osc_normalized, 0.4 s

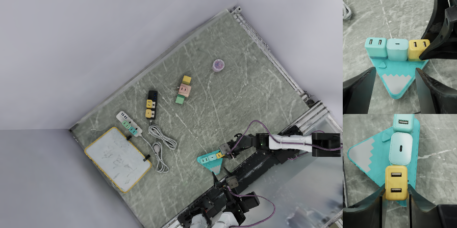R 163 15 63, 11 86 -50, 96 -21 -16, 27. L 115 82 122, 92 -25 -32, -27 -96 -2, 58. Camera 408 153 1347, 6 -5 -100, -61 -79 0

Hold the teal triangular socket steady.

[-0.002, 0.000, 0.000, 0.000, 0.000, 0.000, 0.73, 0.091, -0.020, -0.298, 0.005, 0.002, -0.027, -0.26]
